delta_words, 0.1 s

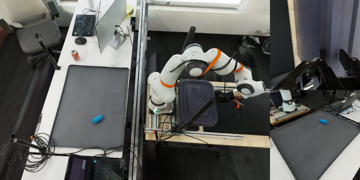R 640 1246 529, -55 83 3, -83 -55 6, 32. Camera 1485, 1 89 45, 100 -1 0

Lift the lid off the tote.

R up 19 away 4 tipleft 1 close 32
